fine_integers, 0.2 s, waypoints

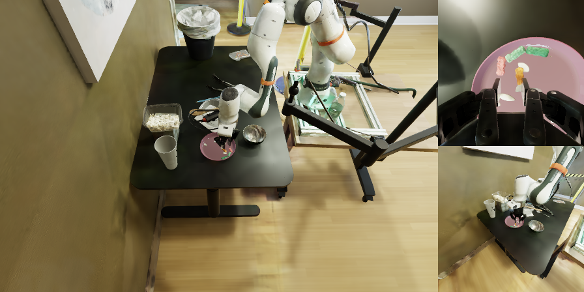R 464 320 39, 2 -1 -100, 82 57 1, 32. Camera 464 1075 1037, 3 -60 -80, -100 -5 0
46368,31956,3870,14379,27646,-31,3241

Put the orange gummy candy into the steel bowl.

47172,32820,3370,14208,27591,-11,3338
